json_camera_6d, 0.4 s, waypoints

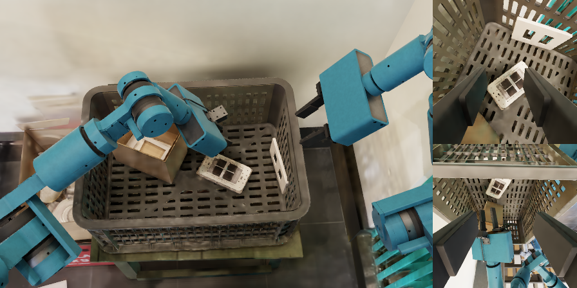R 171 -33 837, -55 42 73, 5 88 -47, 54. L 10 -18 977, 49 26 83, 45 75 -49, 38. Camera 1542, 0 -46 -89
{"right": {"position": [0.171, -0.033, 0.837], "rotation": [0.836, 0.223, 0.502, 0.046, 0.882, -0.470], "gripper": 0.054}, "left": {"position": [0.010, -0.018, 0.977], "rotation": [0.748, -0.615, -0.250, 0.448, 0.746, -0.493], "gripper": 0.038}}

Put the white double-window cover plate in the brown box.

{"right": {"position": [0.171, -0.033, 0.837], "rotation": [0.836, 0.224, 0.502, 0.046, 0.881, -0.470], "gripper": 0.055}, "left": {"position": [0.126, 0.053, 1.042], "rotation": [0.747, -0.439, -0.500, 0.199, 0.864, -0.462], "gripper": 0.037}}
